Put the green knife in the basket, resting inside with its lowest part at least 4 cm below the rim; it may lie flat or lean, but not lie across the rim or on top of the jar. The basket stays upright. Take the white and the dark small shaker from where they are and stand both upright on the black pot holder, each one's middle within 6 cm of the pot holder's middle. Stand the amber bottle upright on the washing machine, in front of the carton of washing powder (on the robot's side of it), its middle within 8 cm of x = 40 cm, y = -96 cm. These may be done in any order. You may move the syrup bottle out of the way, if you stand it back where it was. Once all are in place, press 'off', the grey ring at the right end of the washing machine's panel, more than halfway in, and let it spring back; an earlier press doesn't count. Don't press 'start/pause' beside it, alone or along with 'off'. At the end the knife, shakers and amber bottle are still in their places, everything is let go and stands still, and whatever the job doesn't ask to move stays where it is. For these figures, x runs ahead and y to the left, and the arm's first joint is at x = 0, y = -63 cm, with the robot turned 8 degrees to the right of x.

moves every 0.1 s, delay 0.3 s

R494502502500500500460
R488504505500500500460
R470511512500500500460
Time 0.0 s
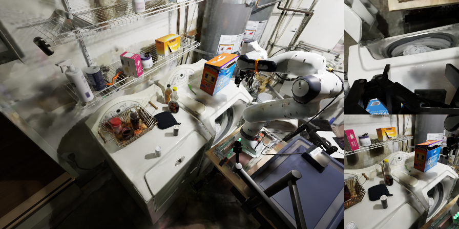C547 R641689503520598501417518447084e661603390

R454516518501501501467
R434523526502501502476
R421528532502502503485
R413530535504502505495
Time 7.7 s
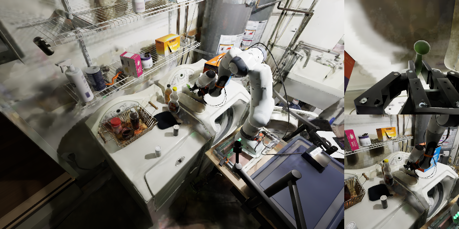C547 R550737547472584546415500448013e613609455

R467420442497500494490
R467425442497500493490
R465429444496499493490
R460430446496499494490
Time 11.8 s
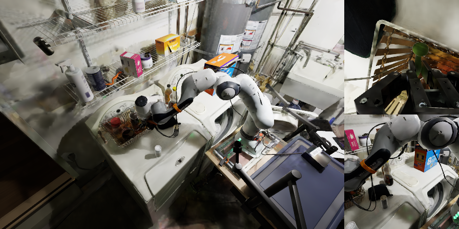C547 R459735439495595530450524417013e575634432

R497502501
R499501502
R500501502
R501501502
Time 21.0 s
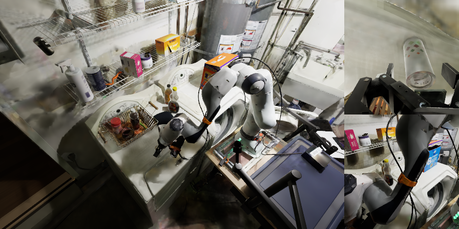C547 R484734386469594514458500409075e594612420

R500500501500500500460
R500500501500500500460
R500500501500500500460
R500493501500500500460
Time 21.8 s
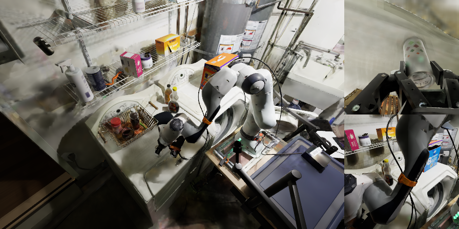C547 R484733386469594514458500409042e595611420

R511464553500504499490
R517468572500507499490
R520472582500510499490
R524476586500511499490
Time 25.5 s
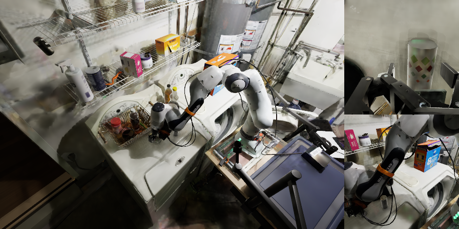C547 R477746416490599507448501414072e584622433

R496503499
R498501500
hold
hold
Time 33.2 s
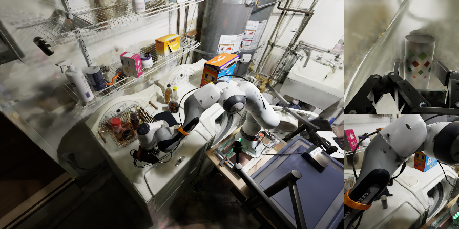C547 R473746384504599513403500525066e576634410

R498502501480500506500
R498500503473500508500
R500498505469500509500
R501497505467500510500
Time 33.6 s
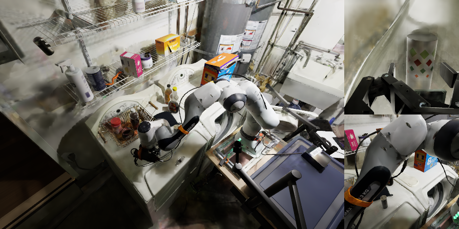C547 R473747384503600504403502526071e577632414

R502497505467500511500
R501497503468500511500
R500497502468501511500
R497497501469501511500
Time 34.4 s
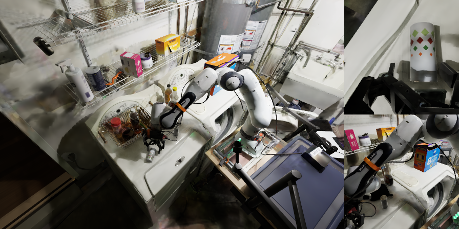C547 R477745387489581443403503523071e581630444

R485500496493503504500
R485499497497503503500
R485498499498503503500
R485498501498503502500
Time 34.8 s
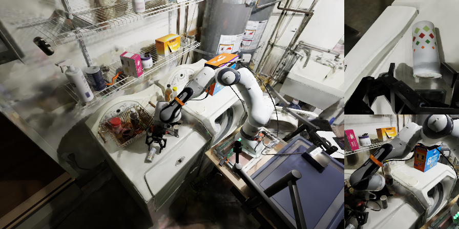C547 R477746387486572432403502523071e582634453

R485499502499504502500
R486500503498503502500
R489500502498502501500
R492500501
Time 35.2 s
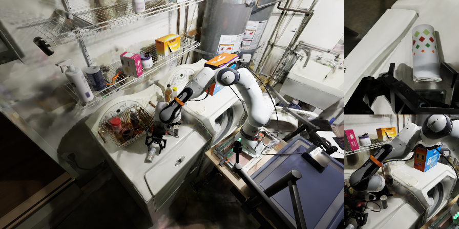C547 R476746386484572432403501523071e581635454

R495500500
R498500499
hold
hold
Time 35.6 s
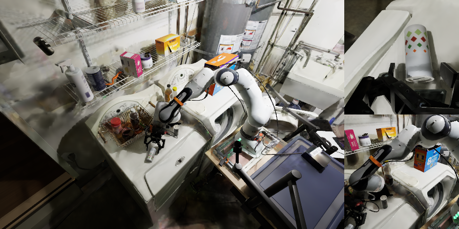C547 R474746387482571431403500526071e581636455

R502499500
R502500501
R502500501
R502500501
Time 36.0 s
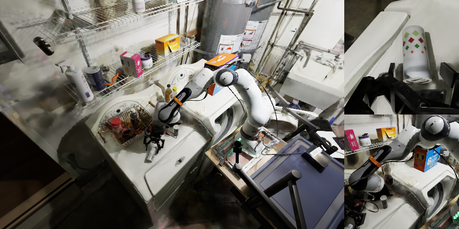C547 R473746387482570431403500525071e581637455

R502500501
R502500501
R502500501
R502500501
R502500501
R502500501
R502500501
R502500501
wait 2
R501499501501500500460
R501499501501500500460
R501499500501500500460
R501500500501500500460
R501501500500500500460
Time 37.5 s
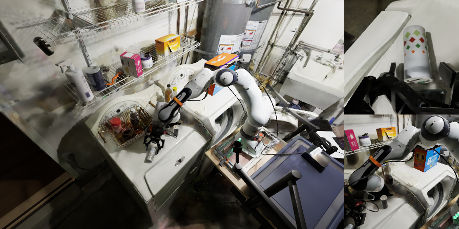C547 R473746387482570431403500525059e581637455

R501501499500501500460
R501501499500501500460
R501501499500501500460
R501494499
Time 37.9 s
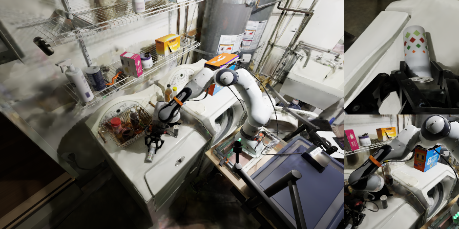C547 R473745387482570431403500525041e581636455

R501487499
R506469501502500499490
R511452503
R524440513510498497490
R536434523518496495490
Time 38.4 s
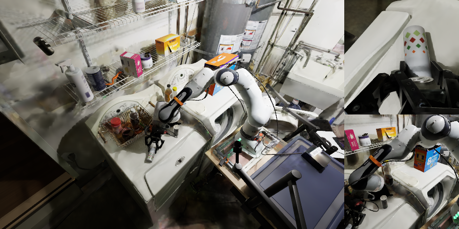C547 R474744387483571432403500524041e582633454

R544438536528493494490
R547445547536490493490
R544452554540488494490
R539456557541487496490
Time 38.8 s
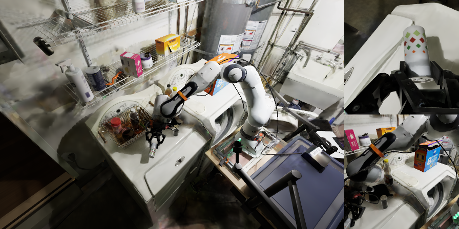C547 R480728391488580440402500519041e590621448

R534460559540485498490
R530464561539484500490
R526469564539482501490
R523473565538481503490
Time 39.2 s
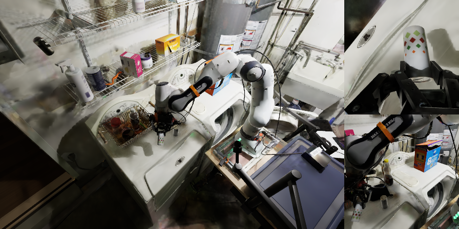C547 R491714409499597478400500504041e603607436

R517479567538479505490
R513484569537478506490
R504493569536477509490
R494501567534475512490
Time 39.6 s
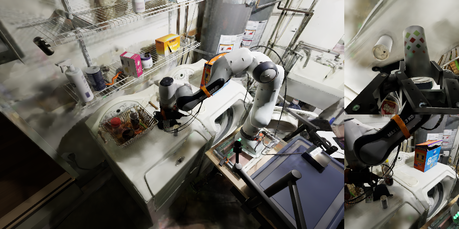C547 R498705430497598519401500486041e613601429

R486515563529473513490
R480527559525473512490
R480541545516477508490
R480551533508482505490
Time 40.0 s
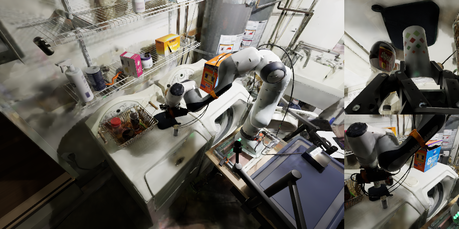C547 R498702456481582554406501466041e618599427

R481556514501488502490
R481557501498492501490
R482549491497494500490
R481540487496495501490
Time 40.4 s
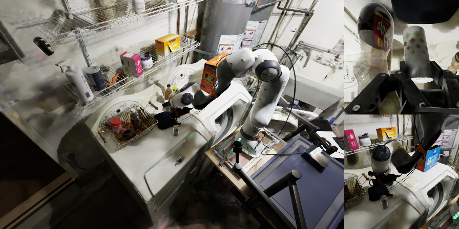C547 R497712472466569564413502451041e615600432

R480530487496495501490
R481524487497495501490
R482519488497495500490
R483518487497496500490
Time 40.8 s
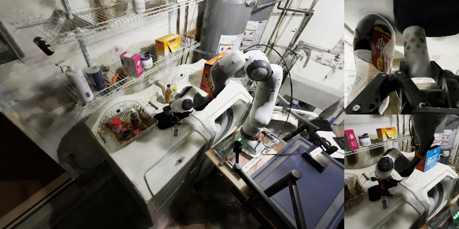C547 R497723473465569563414502450041e609604436

R484516487497496500490
R484515487497496500490
R485514488497496500490
R485513488497496500490
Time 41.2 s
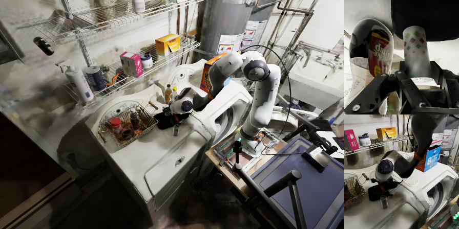C547 R496725473465569563414502450041e607605437

R485512488497496500490
R485511488497496500490
R485511488497496500490
R487510489497496500490
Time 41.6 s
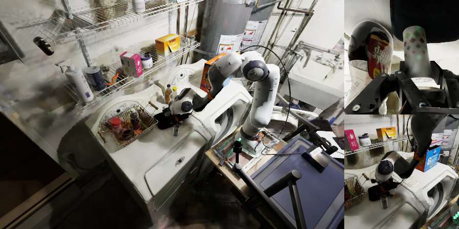C547 R496726473465570563414502450041e606605437

R490508492498497500490
R494505495
R498504496
R501504497
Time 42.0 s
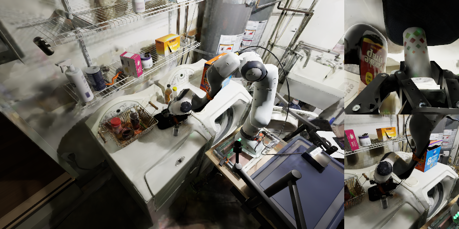C547 R493728471463570561415501447041e605606438

R503503498
R503503499
R503503499
R503503499
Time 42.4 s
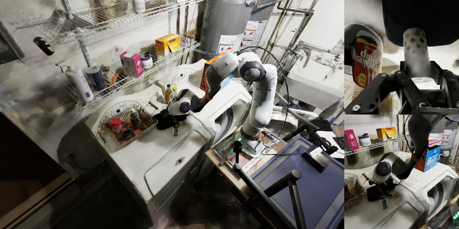C547 R491728471462570560416500446041e604607438

R503503499
R503503500
R503502500500500500524
R503502500500500500524
R503502500500500500524
R502499502500501500517
R501488502501501501509
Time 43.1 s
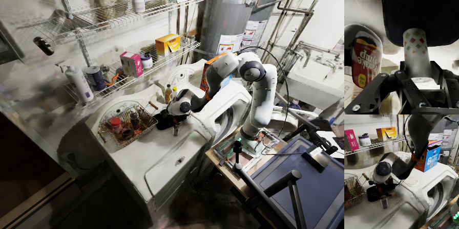C547 R492729470462571559416500446047e604607439

R501480500
R507467492
R513456485501500501500
R529451471499493498500
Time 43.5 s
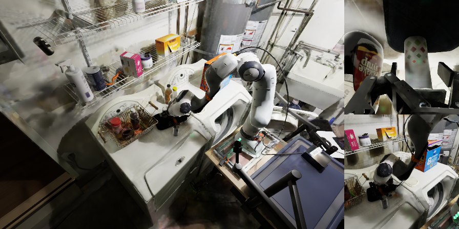C547 R492730469462572559416500446065e605607438

R544449460497487496500
R557452450494479492500
R563455447492476490500
R553464462495481492500
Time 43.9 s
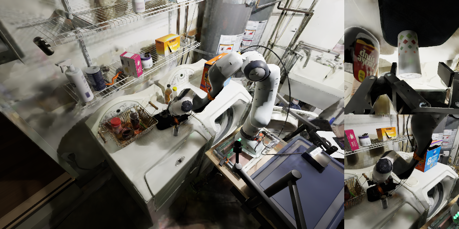C547 R494722461459574554419498441065e612603434

R548474461496480491500
R536483472498485493500
R534490462496482491500
R526492469497485493500
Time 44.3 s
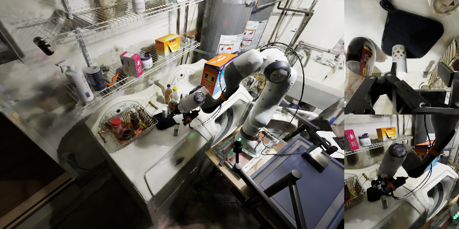C547 R507713446457582537434499425065e627596424

R526497464496483492500
R527502459495482490500
R522509464496486492500
R517513472497491494500
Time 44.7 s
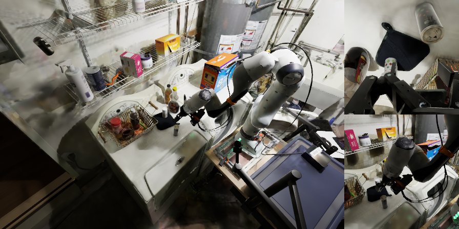C547 R515713435460588526446500416065e636595420

R510513486499495497500
R503513495500498498500
R499508498
R498504499
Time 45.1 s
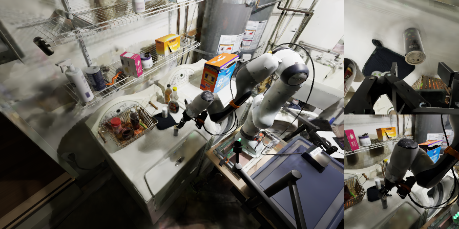C547 R520717426463591518456500410065e637595419

R497500500
R496497500
R496496500
R496496500
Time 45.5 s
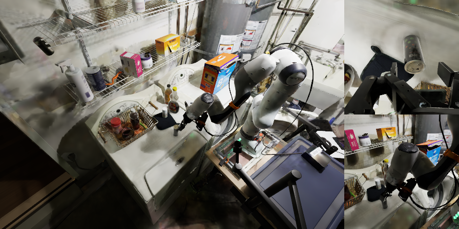C547 R521721426464592517457501410065e636595420

R496496500
R497497500
R498498500
hold
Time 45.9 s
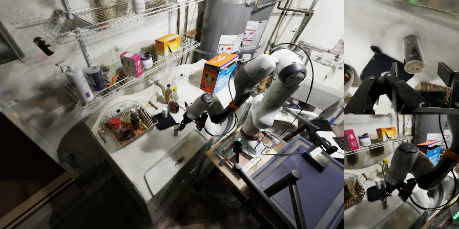C547 R520720425464592517457500410065e636595420

hold
hold
hold
R499505502500500500510
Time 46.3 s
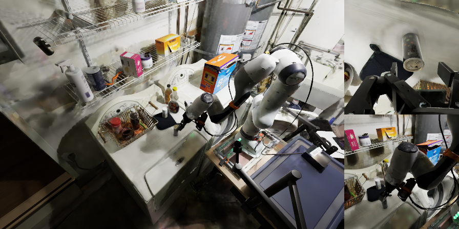C547 R519720425463591518457500410065e635595420

R497509503500500500510
R493518505500500500508
R488526505
R486530504
R485531503
R485527501497499500500
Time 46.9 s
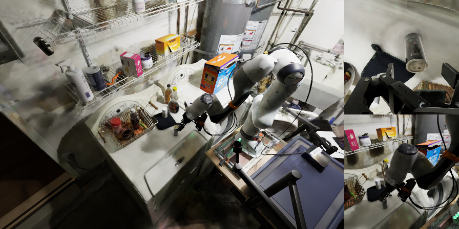C547 R519722427463591520457502410075e632596421

R486522499497499500500
R489516498
R492511498
R495507498
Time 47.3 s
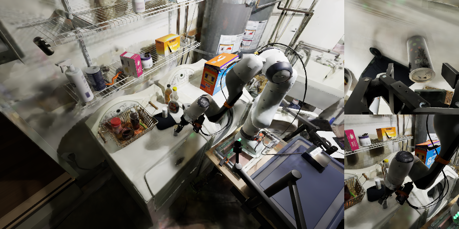C547 R516730429464591519457502410075e624597425

R496503499
R498502499
R498501499
hold
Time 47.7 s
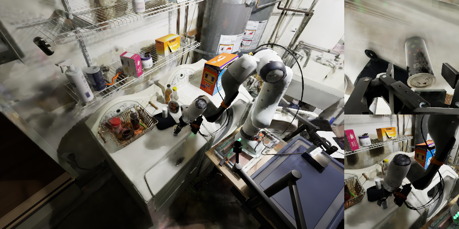C547 R515733429464592518457501410075e620598427

hold
hold
hold
hold
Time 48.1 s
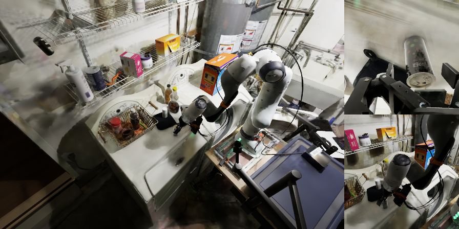C547 R514733429464591518457500410075e619599427

hold
hold
hold
hold
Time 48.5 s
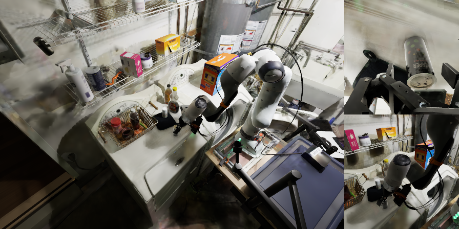C547 R514733429463591517457500410075e619599427

hold
hold
R500499501500500500460
R501499501500500500460
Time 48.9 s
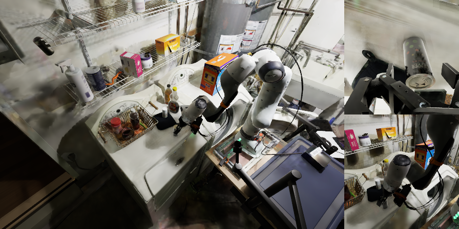C547 R514733428463591517458500409075e619599427

R501499501500500500460
R501499501500500500460
R501499500500500500460
R501499500500500500460
